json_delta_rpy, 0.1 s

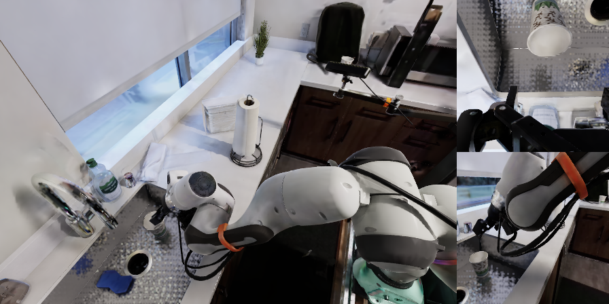R 780 186 91, 60 0 -80, 0 100 1, 88. Camera 375 446 805, 31 -63 -71, -89 -45 0

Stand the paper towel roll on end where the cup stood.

{"arm": {"position": {"x": -9.5, "y": -6.6, "z": 22.2}, "rotation": {"roll": 0.0, "pitch": -0.2, "yaw": -1.1}}}
